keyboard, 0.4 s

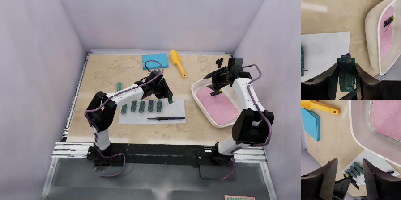R 315 792 545, -17 81 56, 38 58 -72, 47. L 93 853 498, 57 71 41, 76 -65 8, 28. Camera 977, -2 88 48, 100 2 0

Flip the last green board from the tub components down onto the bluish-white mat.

R> d60 f10 w56 k14 e2 l14 L> d8 f24 w1 e9 j24 x19
